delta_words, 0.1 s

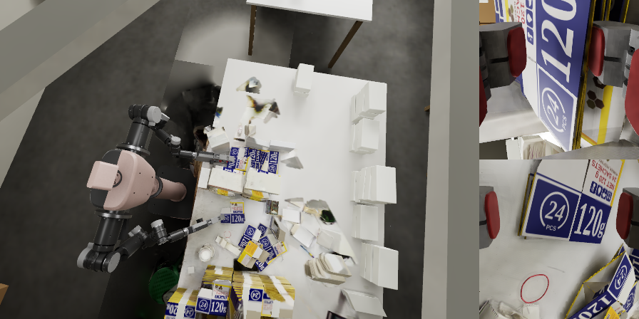R -144 1457 -97, 64 73 23, 69 -68 24, 100. L -51 1456 324, 94 34 -6, -34 94 2, 56. Camera 1522, 1 97 22, 100 -1 0

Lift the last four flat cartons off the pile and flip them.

R right 0 close 1 L right 3 up 17 near 1 tipnear 1 tipright 2 close 12
